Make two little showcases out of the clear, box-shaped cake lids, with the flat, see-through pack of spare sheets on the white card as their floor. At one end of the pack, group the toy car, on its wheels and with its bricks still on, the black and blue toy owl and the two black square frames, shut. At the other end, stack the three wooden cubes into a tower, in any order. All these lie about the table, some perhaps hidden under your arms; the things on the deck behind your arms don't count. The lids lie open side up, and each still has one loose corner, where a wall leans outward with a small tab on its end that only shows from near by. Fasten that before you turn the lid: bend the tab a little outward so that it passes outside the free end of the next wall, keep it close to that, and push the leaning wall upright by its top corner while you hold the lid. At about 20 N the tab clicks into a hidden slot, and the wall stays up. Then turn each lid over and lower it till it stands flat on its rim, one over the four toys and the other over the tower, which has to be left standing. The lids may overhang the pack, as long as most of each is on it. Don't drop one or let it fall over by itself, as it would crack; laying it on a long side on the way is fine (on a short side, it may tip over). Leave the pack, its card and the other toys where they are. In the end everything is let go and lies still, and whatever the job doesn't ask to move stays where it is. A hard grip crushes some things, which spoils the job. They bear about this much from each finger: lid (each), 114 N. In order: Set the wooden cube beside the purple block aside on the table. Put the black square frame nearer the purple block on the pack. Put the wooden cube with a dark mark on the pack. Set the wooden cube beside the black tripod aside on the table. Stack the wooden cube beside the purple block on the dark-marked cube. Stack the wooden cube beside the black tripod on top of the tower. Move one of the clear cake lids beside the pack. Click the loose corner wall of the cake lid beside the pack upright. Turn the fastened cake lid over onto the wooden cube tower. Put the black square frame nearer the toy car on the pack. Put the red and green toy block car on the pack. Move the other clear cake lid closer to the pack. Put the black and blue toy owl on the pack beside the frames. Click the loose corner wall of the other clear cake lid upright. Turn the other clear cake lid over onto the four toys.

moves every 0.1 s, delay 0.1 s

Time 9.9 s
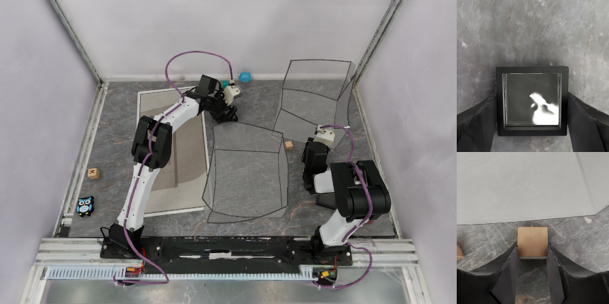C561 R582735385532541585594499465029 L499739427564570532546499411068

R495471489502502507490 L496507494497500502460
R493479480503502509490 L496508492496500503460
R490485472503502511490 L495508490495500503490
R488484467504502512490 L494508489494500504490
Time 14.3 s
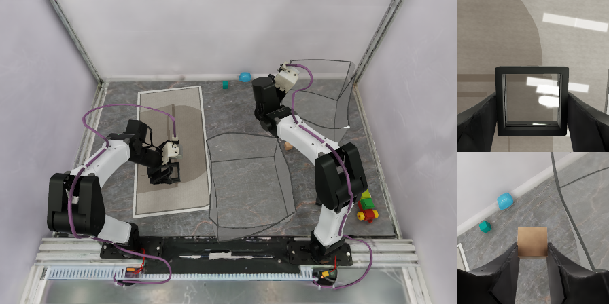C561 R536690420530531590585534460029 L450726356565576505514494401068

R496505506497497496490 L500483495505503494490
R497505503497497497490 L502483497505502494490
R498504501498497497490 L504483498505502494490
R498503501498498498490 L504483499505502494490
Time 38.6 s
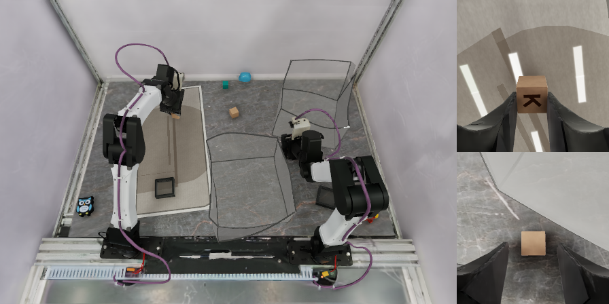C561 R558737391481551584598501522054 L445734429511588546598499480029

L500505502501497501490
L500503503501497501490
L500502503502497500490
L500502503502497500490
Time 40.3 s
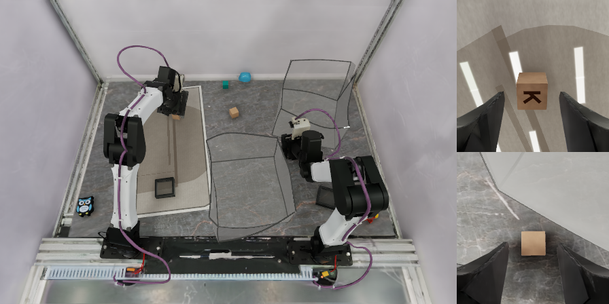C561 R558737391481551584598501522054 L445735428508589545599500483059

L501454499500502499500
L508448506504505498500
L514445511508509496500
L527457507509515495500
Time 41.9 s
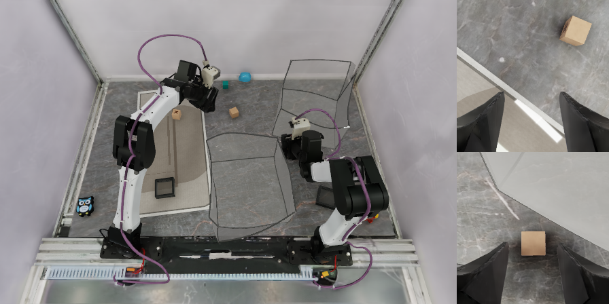C561 R558737391481551584598501522054 L482721429553572546570494429059

L533489499510519493500
L530494501508518494500
L530497501507517494500
L526499500506515495500
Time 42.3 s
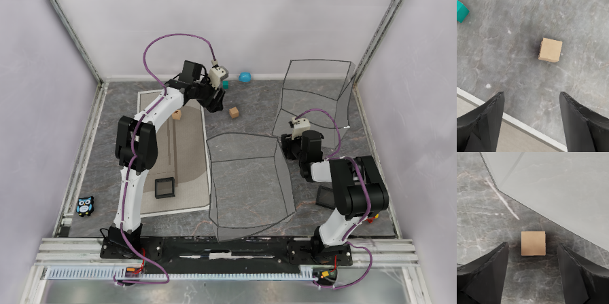C561 R558737391481551584598501522054 L490719429563565542559496419059

L522498500505512496500
L519495502506511496500
L517495503506509496500
L516497503505509496500
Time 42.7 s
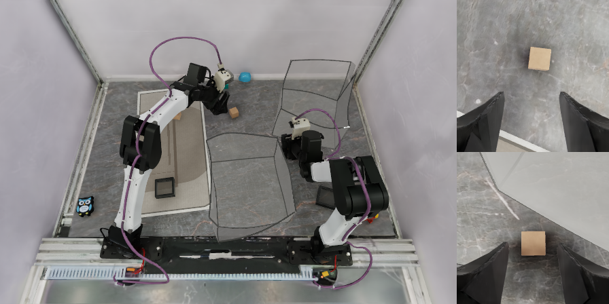C561 R558737391481551584598501522054 L495721428567563538552496415059

L516498502504509496500
L515498502504509496500
L515498502504508496500
L513495502504508496500
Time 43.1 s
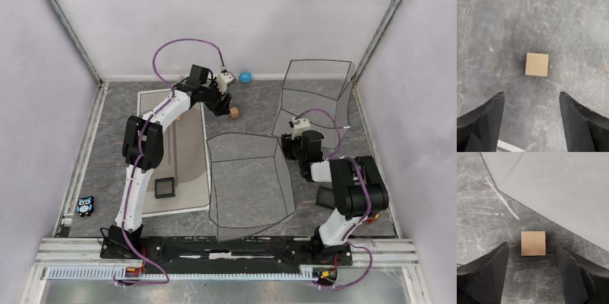C561 R558737391481551584598501522054 L497724428569563537550496413059

L512492502504507497500
L510491502504506497500
L509490501504506497500
L508491500503506497500
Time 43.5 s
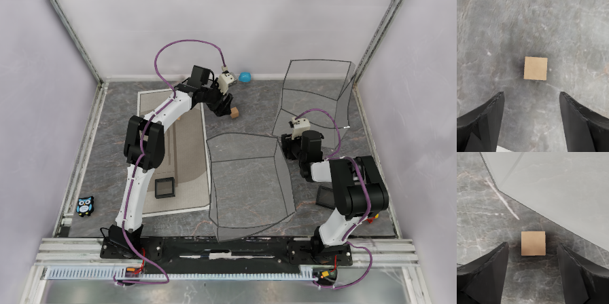C561 R558737391481551584598501522054 L498724429569562536549496413059

L508491500503506497500
L507492501503505497500
L505495500502503498500
L502499500
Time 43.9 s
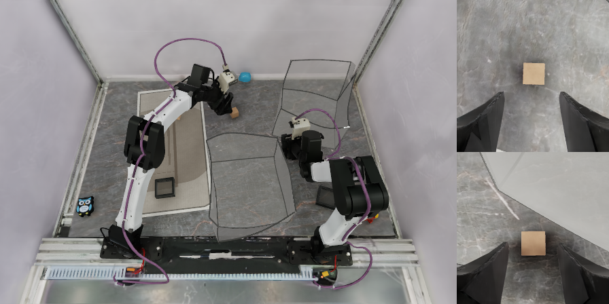C561 R558737391481551584598501522054 L500722429572560535545498411059

hold
hold
hold
hold
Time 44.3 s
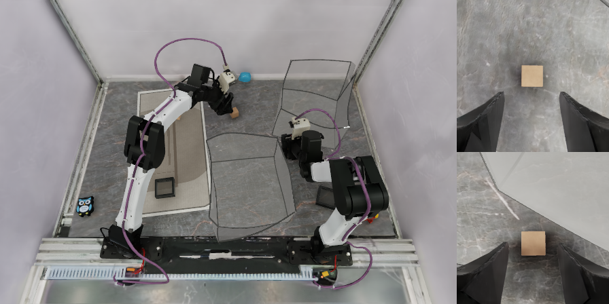C561 R558737391481551584598501522054 L501722429573559534544498410059

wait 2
L503510503
L507519506501500500500
L507519506
L508521505
L507515504
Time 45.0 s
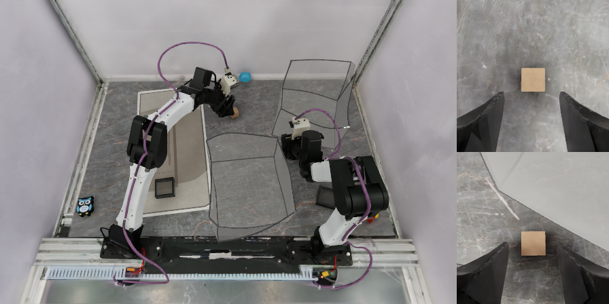C561 R558737391481551584598501522054 L502729429573560533543497410059

L507511505
L504507505
L503509504
L501510503
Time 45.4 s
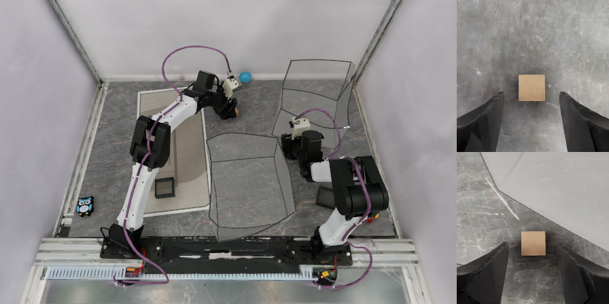C561 R558737391481551584598501522054 L504731430574558534542498409059

L501510503
L502511502499498501500
L502511502
L502511502
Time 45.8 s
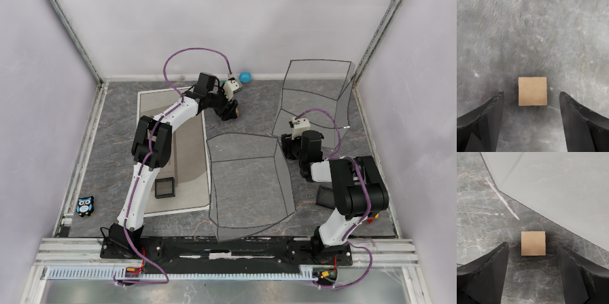C561 R558737391481551584598501522054 L505735431574558533542498409059

L501508502
L500502503
L499499504
L499499503
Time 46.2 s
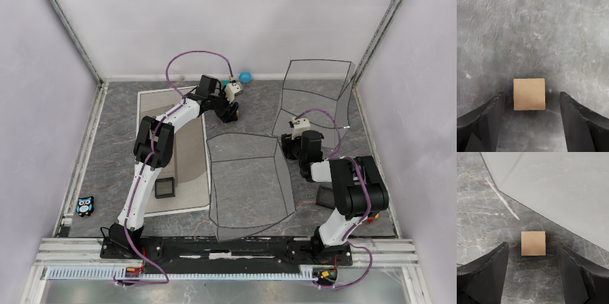C561 R558737391481551584598501522054 L506737430574559532542498409059

L499499503
L498499503
L498499502
L499500502
L499499502
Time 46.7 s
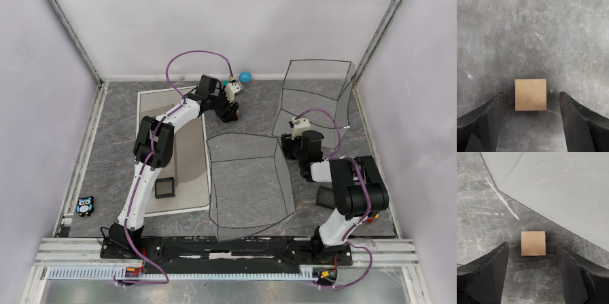C561 R558737391481551584598501522054 L506737431574559533542498409059

hold
hold
hold
hold
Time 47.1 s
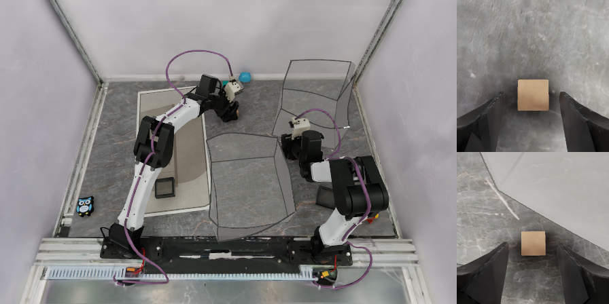C561 R558737391481551584598501522054 L506737431573559535544498410059

hold
R500500500500500500460 L500500499500501500460
R500500500500500500460 L500500499500501500460
R500500500500500500460 L500500499500501500460
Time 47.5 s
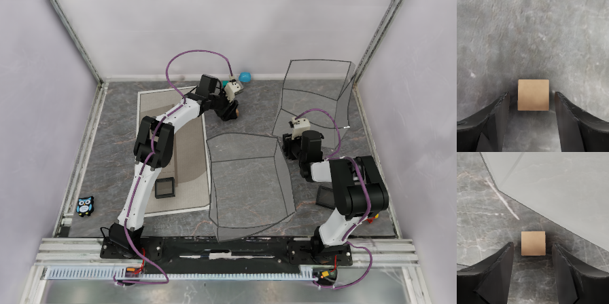C561 R558737391481551584598501522033 L505737431573559535544498410039

R500500500500500500477 L500500499500501500472
R500500500500500500477 L500500499500501500472
R500500500500500500477 L500500499500501500472
R500501500
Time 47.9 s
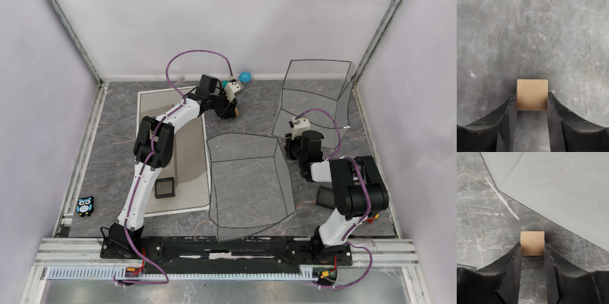C561 R558737391481551584598501522023 L505737431573559535544498410029

R500502499 L500501499
R500504496497500499490 L499501497498501501490
R501507493495500499490 L498502495497500501490
R500499492494500500490 L498493495497500501490
R500490491494499500490 L498485495497500501490
R498477488495499503490 L495468499500499500490
R496466487496498506490 L493453505503498498490
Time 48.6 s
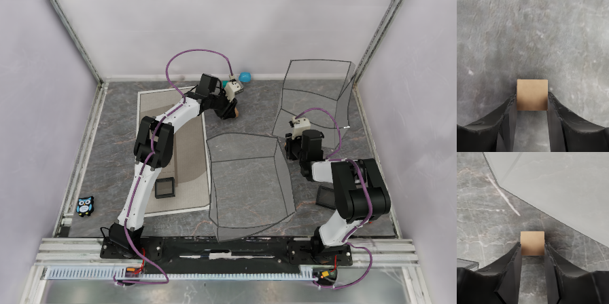C561 R558734390481554582598501522023 L505735431572561533544497410029

R496464479496498509490 L480454504504496498490
R497467471495498512490 L468453502504493498490
R501477467494499512490 L461453501504492498490
R502481464494499513490 L451458501503490498490
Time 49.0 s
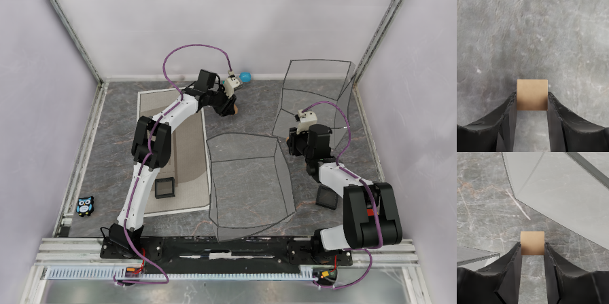C561 R557720387477548584597506523023 L503729430572560534545497411029

R501485462493499514490 L447465503503488499490
R501487459492499515490 L446475500502488499490
R501483464495499515490 L448478498502488499490
R501479470498500514490 L449478499502488499490
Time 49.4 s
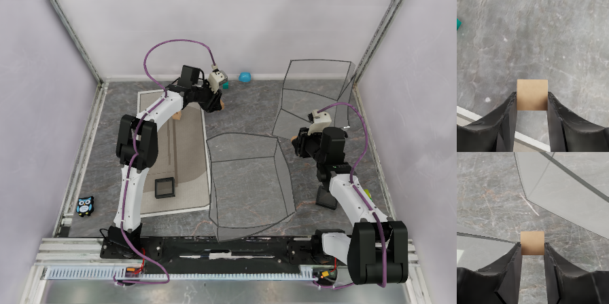C561 R559707379472542586596517523023 L489723430569560540553497415029

R501478475499500514490 L450476500503488499490
R499492482497500511490 L463476502504491499490
R495489492499499509490 L461477501504490499490
R490484500501499508490 L458478500503490500490
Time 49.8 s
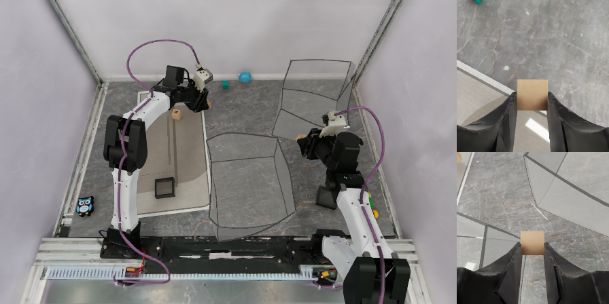C561 R560696373470533590594525523023 L477721430565560546559496420029

R489477505503499508490 L453480497502489500490
R482472515506497506490 L447478499503487500490
R476471525507496504490 L444478499504487500490
R474476530507496503490 L448479499504487500490
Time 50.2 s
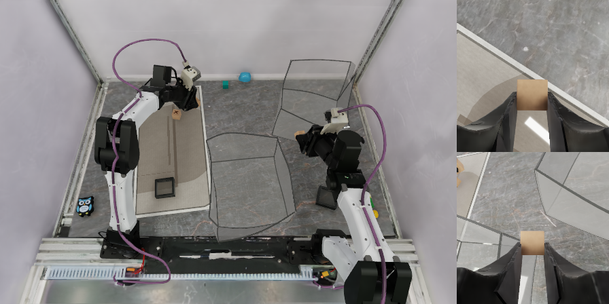C561 R557690374467528590592529525023 L465718430561560551566497425029

R474487537505497501490 L455485500505489500490
R476492539504498499490 L461492499504490500490
R475494541504498498490 L466497498504491500490
R475497543504498497490 L474504498503493500490
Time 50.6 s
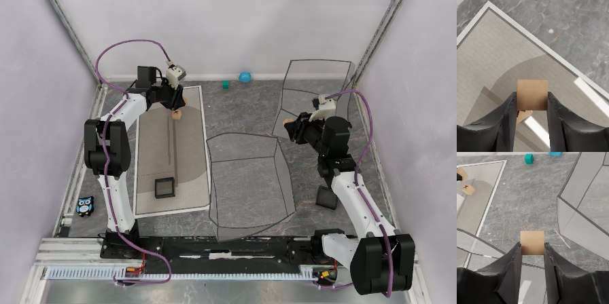C561 R548687384461525589590529532023 L453718430557560557572498431029

R476499543505498496490 L480506499503494500490
R476501543505497495490 L485507499503495500490
R475504542504496493490 L489507499503496500490
R475506542504496493490 L489508499502496500490
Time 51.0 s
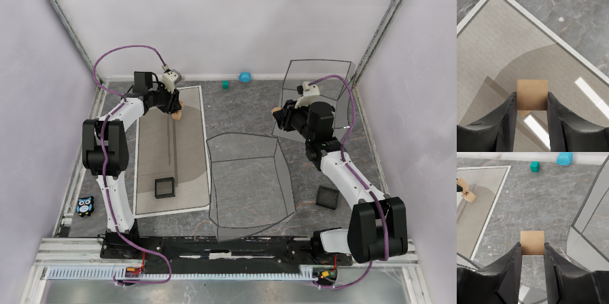C561 R539688396458525587590526536023 L450722430555560558574498432029

R474508541503495492490 L489509499502496500490
R474513539502494491490 L489509499501496500490
R474517537501493490490 L489511498500496500490
R474520535500493490490 L489511498499496500490
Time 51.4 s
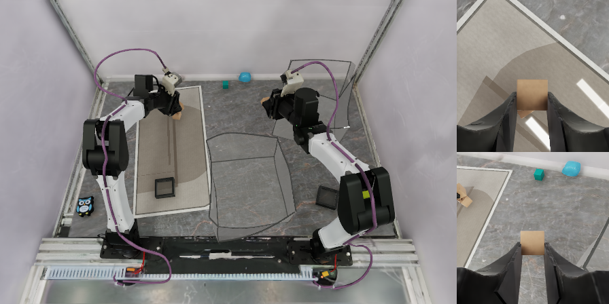C561 R531690408455527585589520541023 L450724430555559559574499432029

R473527532498492489490 L489512498499496500490
R472533530496490488490 L490513497498496500490
R472538527495489487490 L490514496498496500490
R473543523493488487490 L490514496498496500490
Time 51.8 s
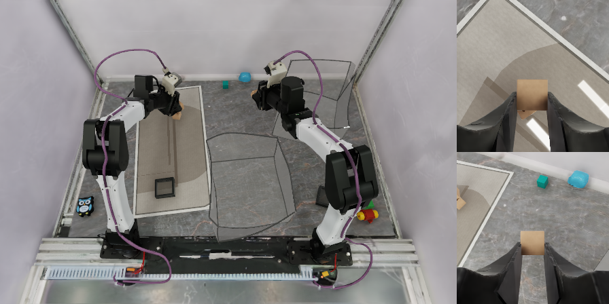C561 R523694419451530582587512547023 L450724430555558560574499433029

R472546518492487487490 L490513496498496500490
R472546514492486487490 L490512496498496500490
R472548512491485487490 L490511497498496500490
R472551510491485487490 L490511496497496500490
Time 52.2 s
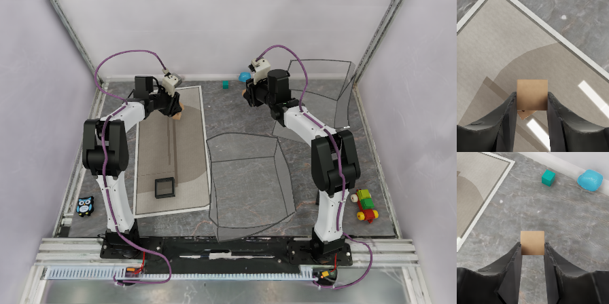C561 R515703427447539576583505555023 L449725430555558560574499433029

R476548506492486489490 L490509497497496500490
R477552504492487490490 L493505499
R478553503492487491490 L497502500
R482544503494489493490
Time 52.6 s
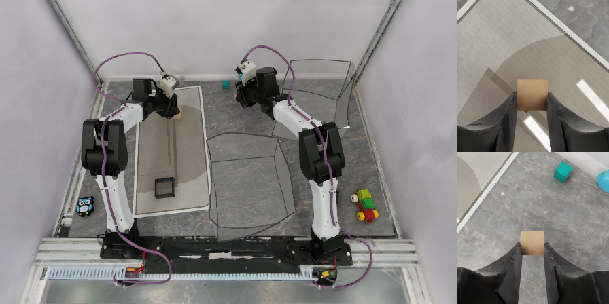C561 R508713432444548568577501564023 L447727429553559561576498435029

R487544499495491495490
R493542494495493496490
R494537495496495497490
R495537495496496498490
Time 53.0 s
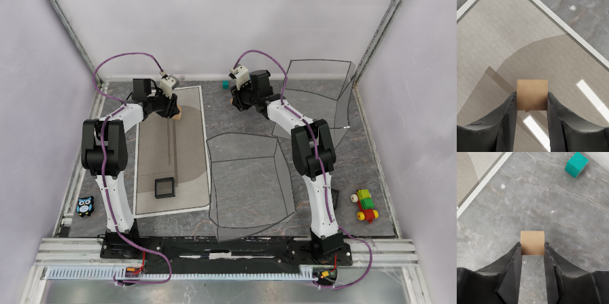C561 R506722433442552563573499568023 L446727429553559561577498436029

R495536495497496499490
R496534495497496499490
R496531494497497499490
R497530494497497499490
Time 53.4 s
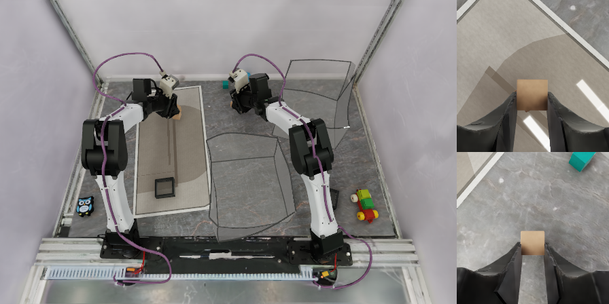C561 R505726433442553562573499568023 L446727429553559561577498436029

R497530493497497499490
R497531493496497499490
R497530493496497499490
R497530493496497499490
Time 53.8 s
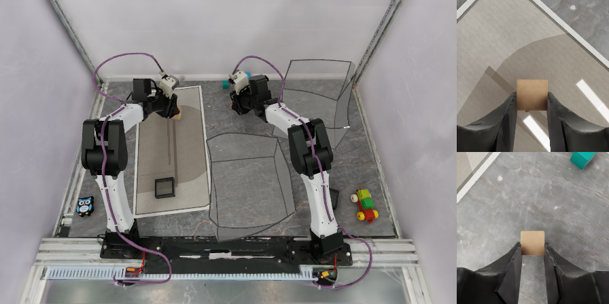C561 R505728433442553562573499568023 L446727429553559561577498436029

R497530492496497499490
R497528492496497499490
R497527492496497499490
R497525492496497499490
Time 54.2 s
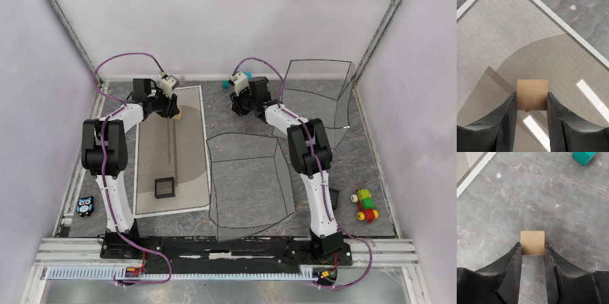C561 R505730433442553562573499568023 L446727429553559561577498436029

R497524492496497499490
R498524492496497499490
R498524492496497499490
R498522493496497499490
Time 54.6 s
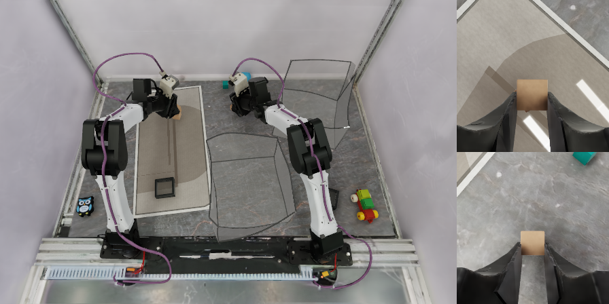C561 R505731433442554561573500569023 L446727429553559561577498436029

R498515495498498499490
R498504498
R499497500
R499495500
